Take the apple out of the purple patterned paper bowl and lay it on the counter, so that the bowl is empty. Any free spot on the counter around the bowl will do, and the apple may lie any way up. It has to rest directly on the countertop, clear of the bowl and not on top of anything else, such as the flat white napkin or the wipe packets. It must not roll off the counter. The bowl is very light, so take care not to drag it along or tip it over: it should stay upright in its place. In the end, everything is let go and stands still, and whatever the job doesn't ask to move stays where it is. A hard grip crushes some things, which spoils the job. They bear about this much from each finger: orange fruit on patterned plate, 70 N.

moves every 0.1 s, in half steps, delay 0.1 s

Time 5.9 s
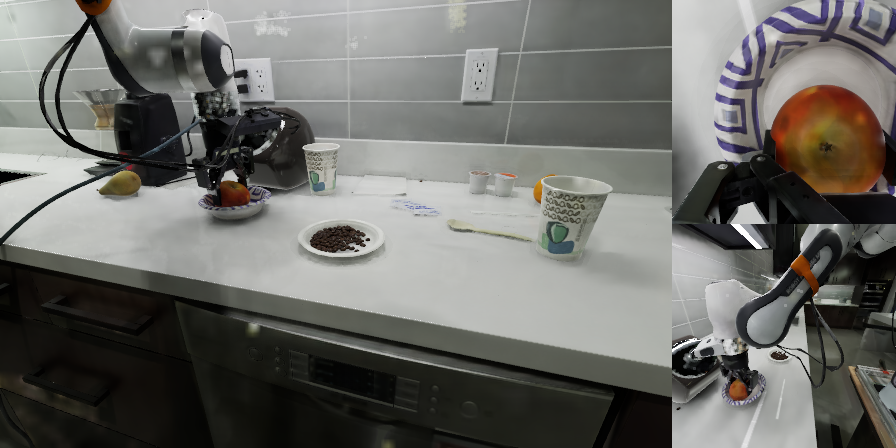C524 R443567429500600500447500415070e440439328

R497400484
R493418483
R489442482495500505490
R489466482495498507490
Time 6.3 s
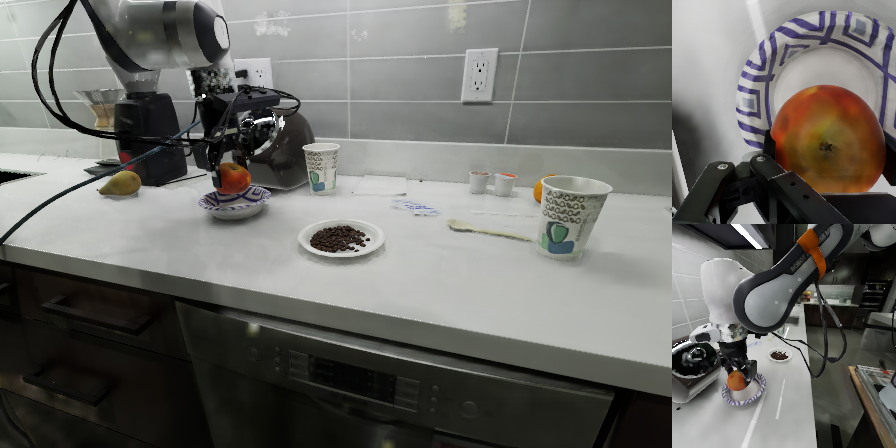C524 R444557430503600502447503415070e437435324

R489482484495498507490
R489486484495498507490
R490484485495498507490
R492482489497498507490
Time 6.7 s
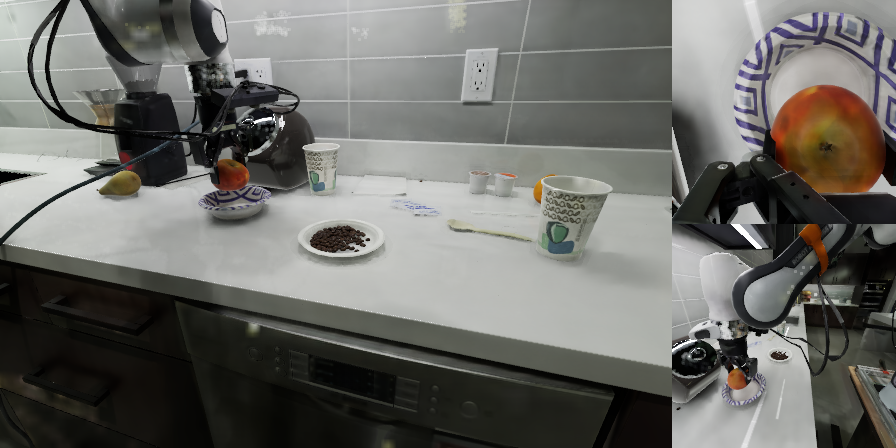C524 R444555429502600501447502415070e437434323

R497484492
R499488496
R499496496
hold
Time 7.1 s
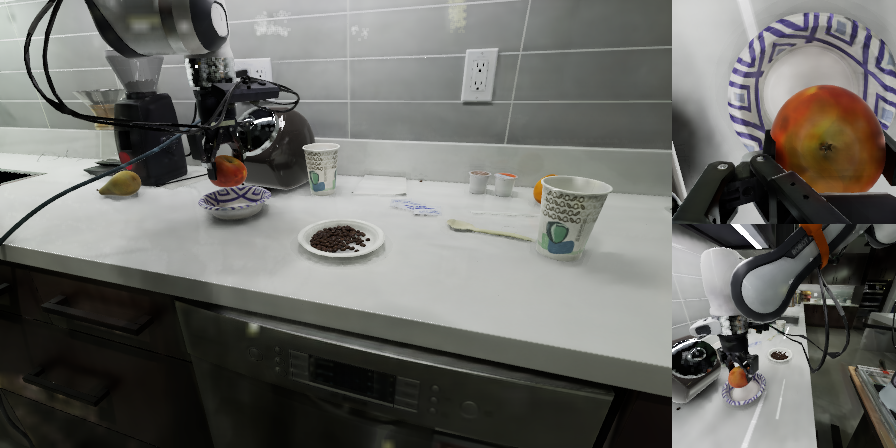C524 R443553427500600500447500415070e437433321

R498504498
hold
hold
hold
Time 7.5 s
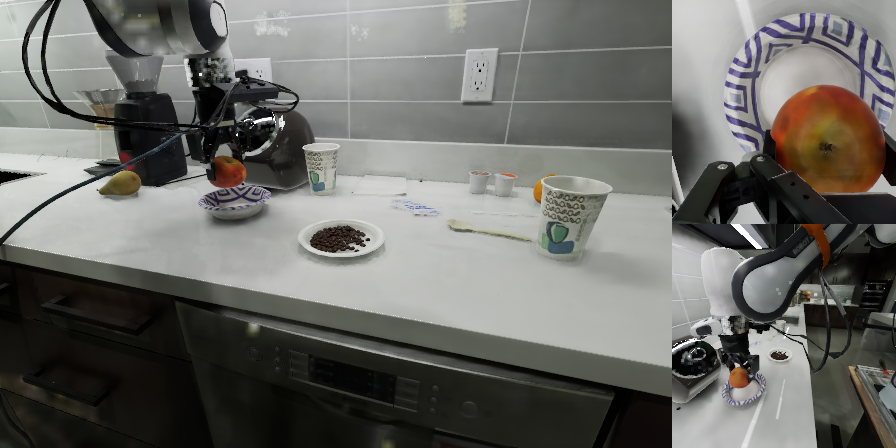C524 R442553427499600500447499415070e437432321

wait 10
R509500490
R515500477
R524500458
R531498440
R533496430
R534494424
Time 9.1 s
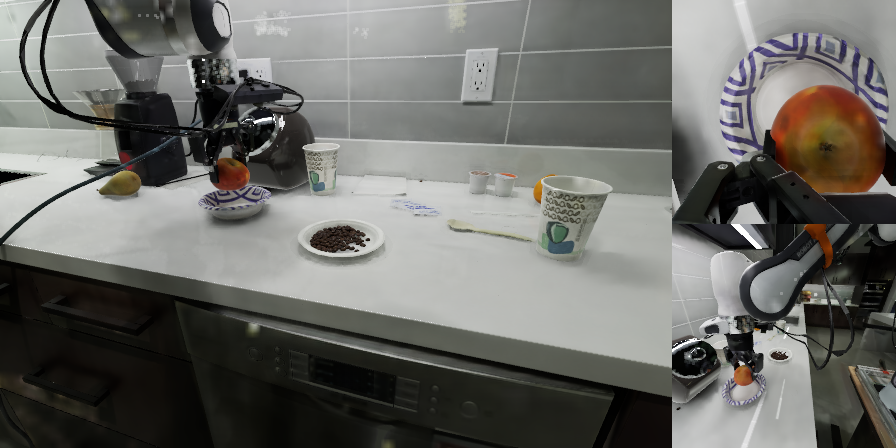C524 R446553423499600500447499415070e437431318

R532494422
R532494422
R530494422
R530496422
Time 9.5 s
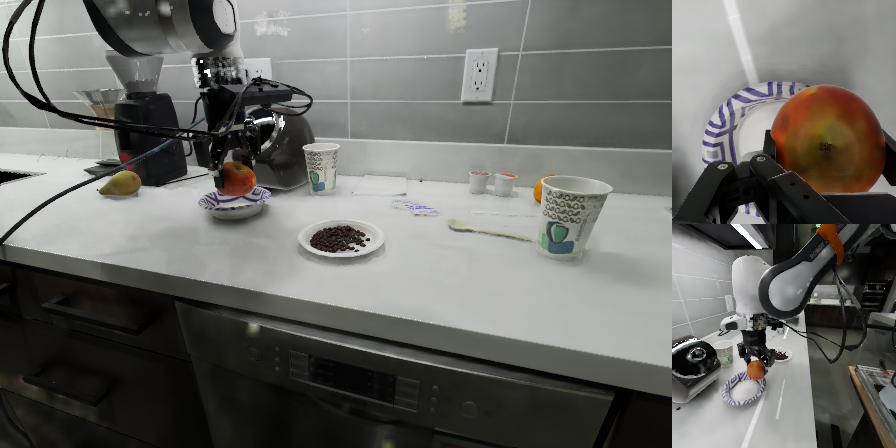C524 R450553414499600499446499416070e436427313

R530498422
R532498424
R532502424
R533506426
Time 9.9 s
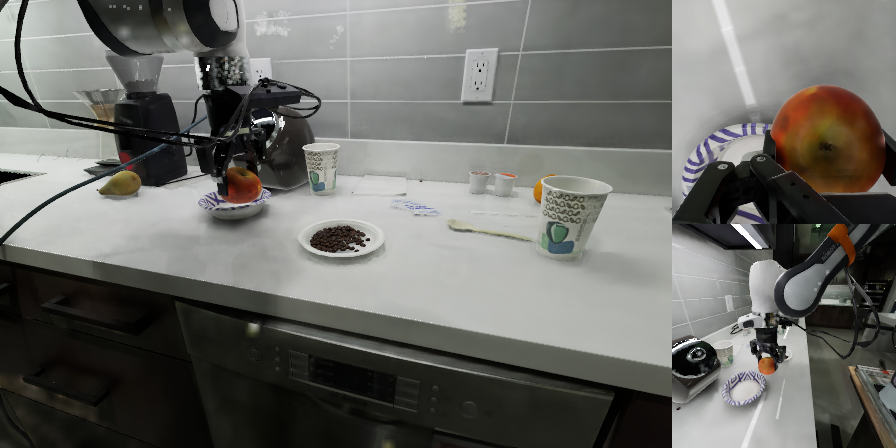C524 R456553403499600499446499416070e434423306

R529518430
R526526437
R517522455
R509528470
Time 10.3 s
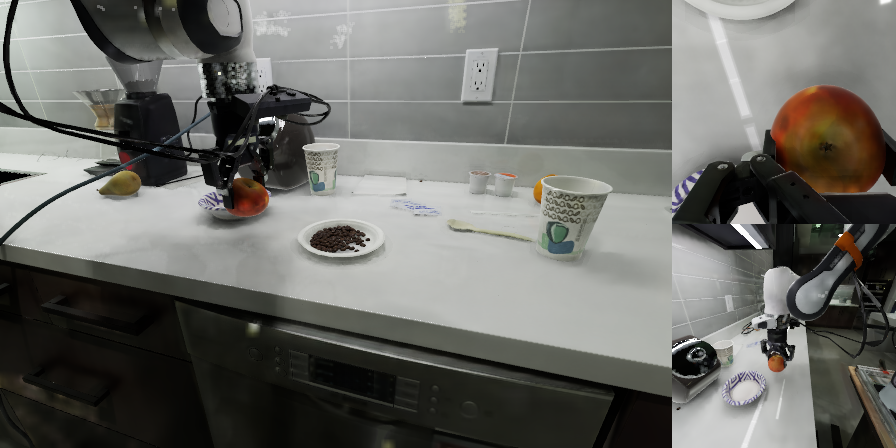C524 R461556394499600499446499416070e433422302

R503530483
R502532489
R503532493
R506532497
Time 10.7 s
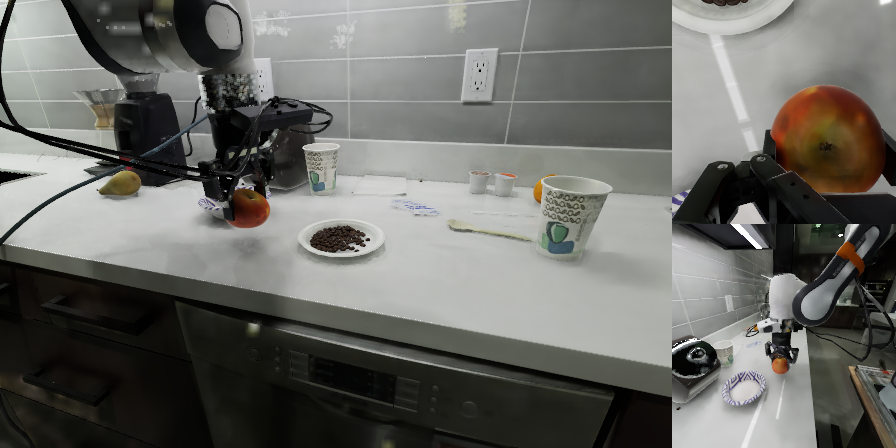C524 R461559391499600500446500416070e433422302

R506532501
R507532503
R507530503
R507530503
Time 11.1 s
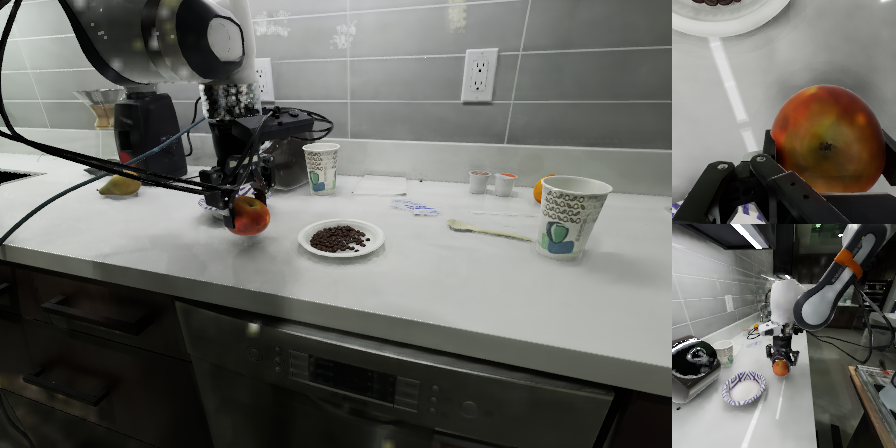C524 R461563390498600500446499416070e435422303

R507528503
R505522503
R505518503
R505512503
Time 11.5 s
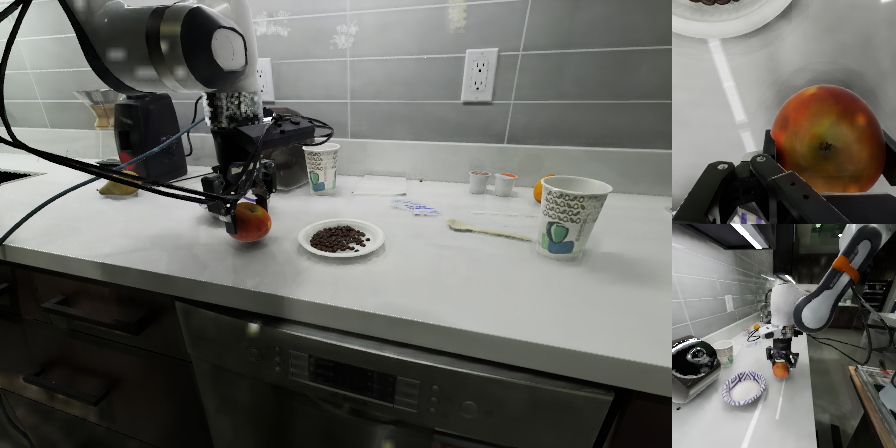C524 R461565390498600500446499416070e436423304

R505510503
R505510503
R505510503
R503510504
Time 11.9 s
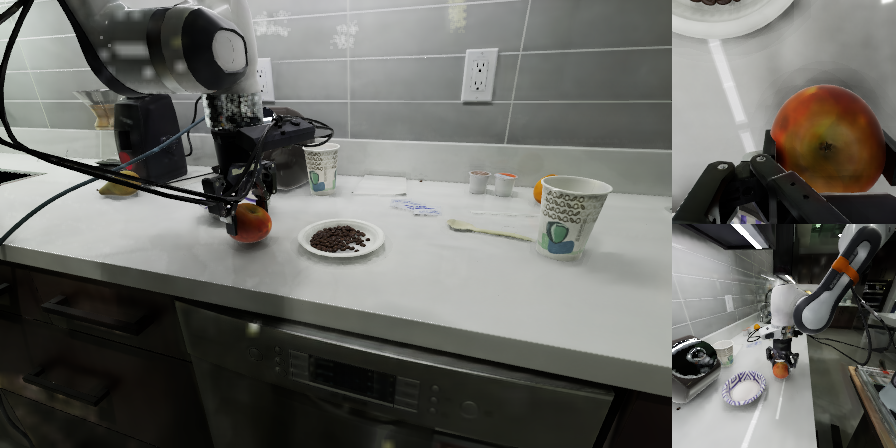C524 R461566390499600500447500415070e436423305

R501508504
R501504504
R501500506
R501498506
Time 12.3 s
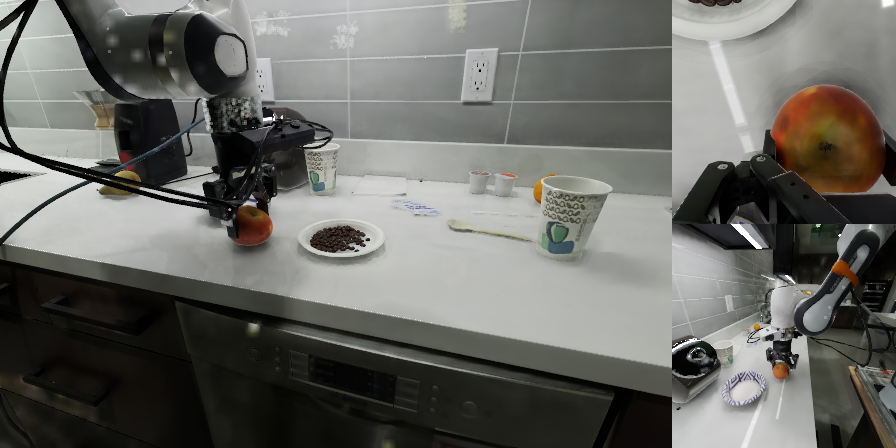C524 R462567390499600500447500415070e437424306

R501498504
hold
hold
R500498500500500500519
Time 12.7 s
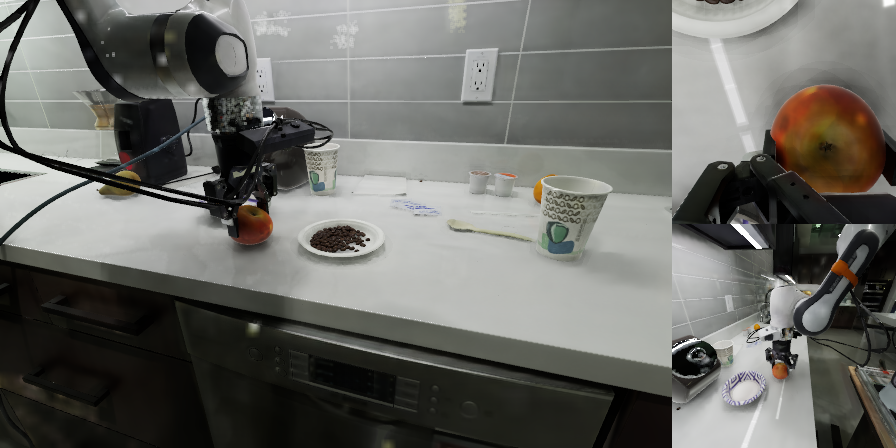C524 R462567390500600500447500415070e437424306

R500498498500500500519
R500498498500500500519
R500498498498500500512
R499486496
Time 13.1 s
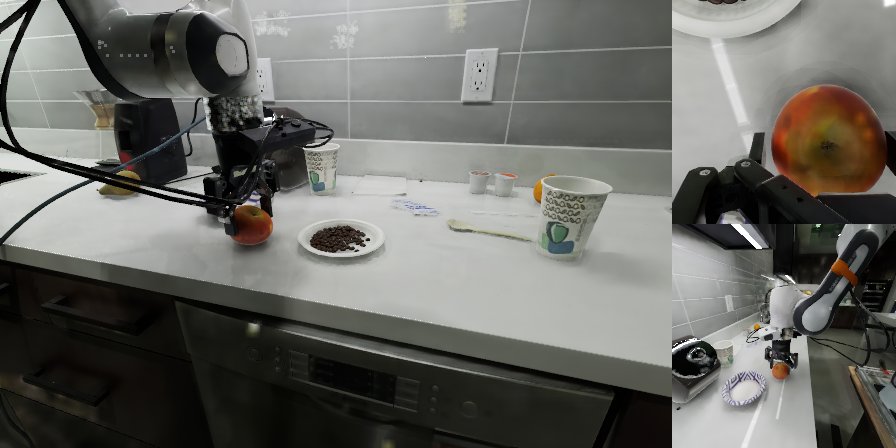C524 R462567391500600501447500415086e437424306

R497476496
R497454494
R496432490
R492416489
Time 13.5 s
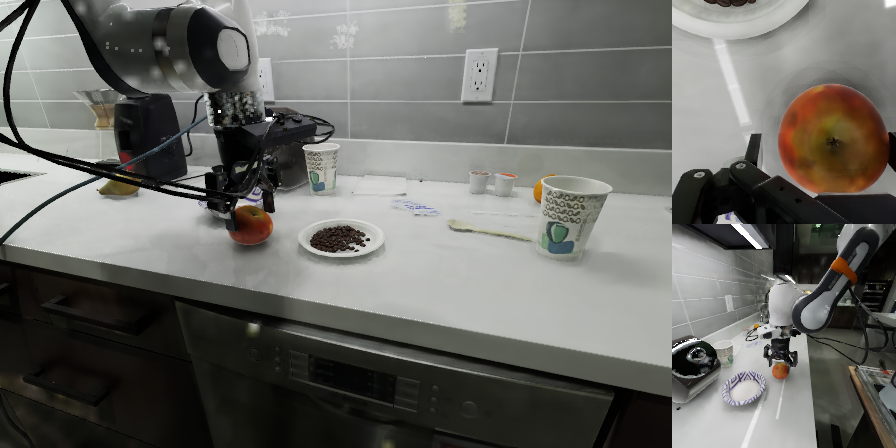C524 R463565391500600501447501415088e437424305

R488408488
R488408488
R488410486
R488438486
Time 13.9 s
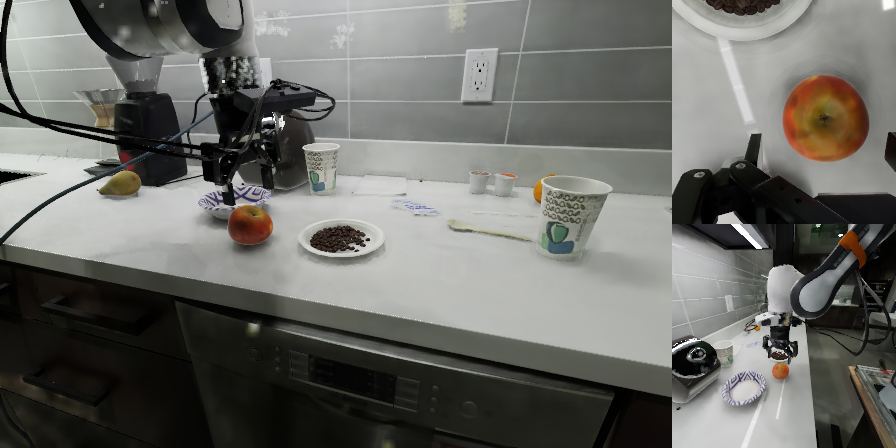C524 R463552392502600500446501416088e431420299

R488462486
R486484486499496504500
R486496486499496506500
R486498486499498506500
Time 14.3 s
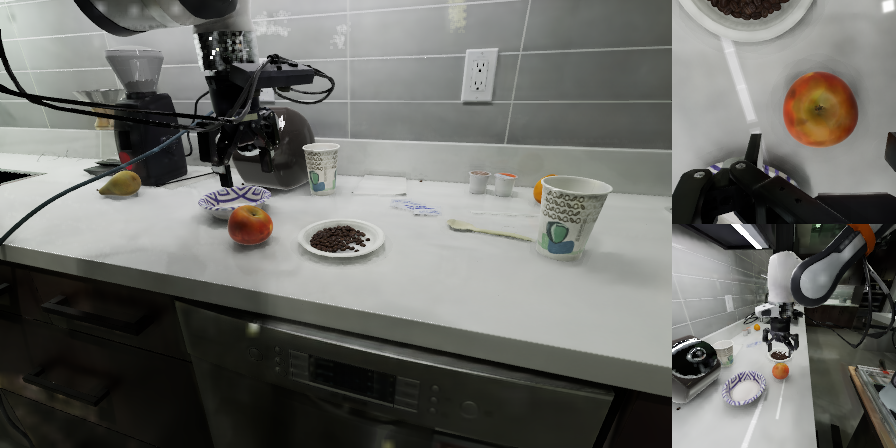C524 R463546392502600500446502416088e428419296

R486500486499498506500
R490498487
R494498489
R499496492
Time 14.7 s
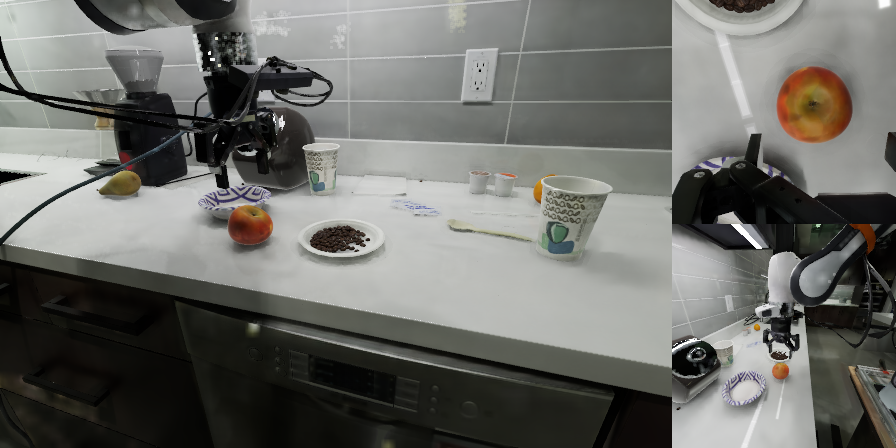C524 R462547391500600500447500415088e428419296

R499496494
hold
hold
hold
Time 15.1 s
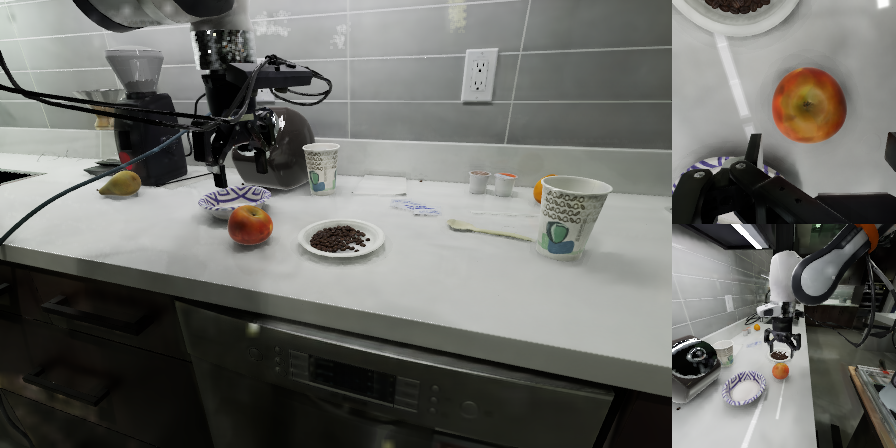C524 R462546390500600500447500415088e427418295

hold
hold
hold
hold
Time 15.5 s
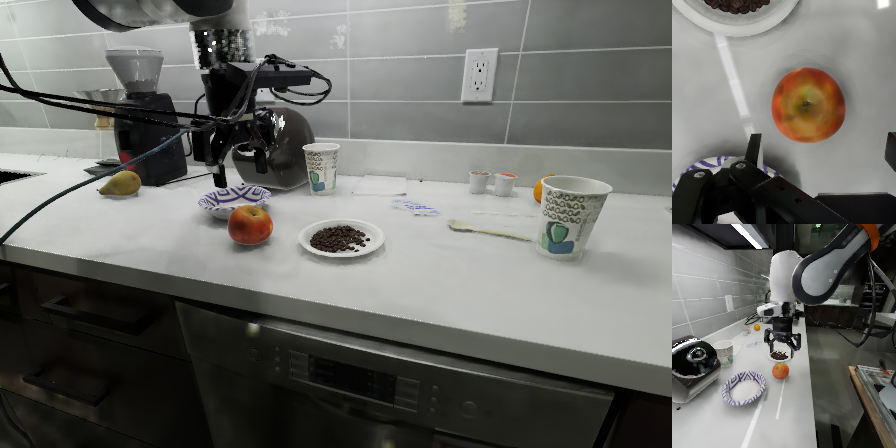C524 R461546390500600500447500415088e427418294

hold
hold
hold
hold
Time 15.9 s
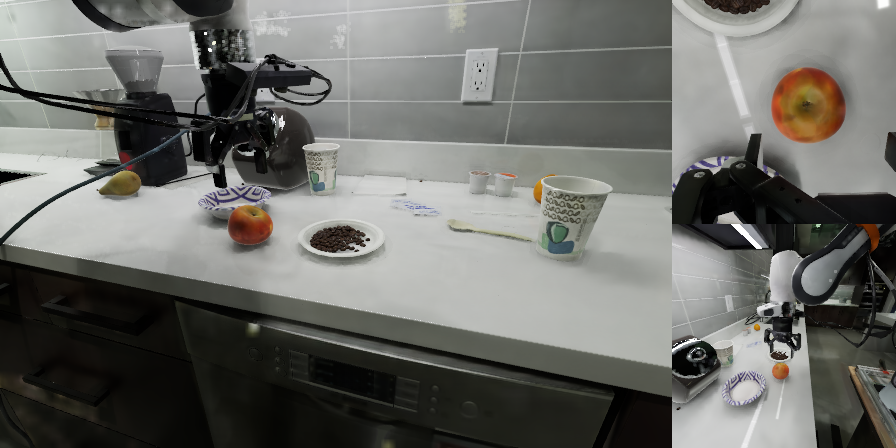C524 R461546390500600500447500415088e427418294

hold
hold
hold
hold
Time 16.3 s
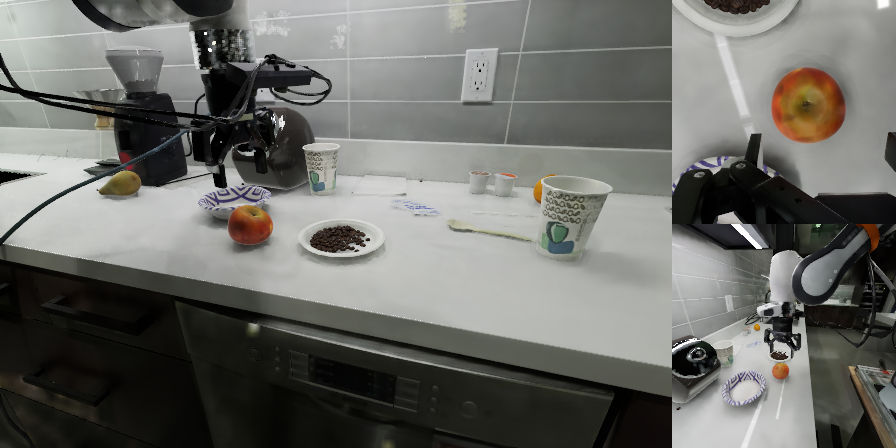C524 R461546390500600500447500415088e427418294

done
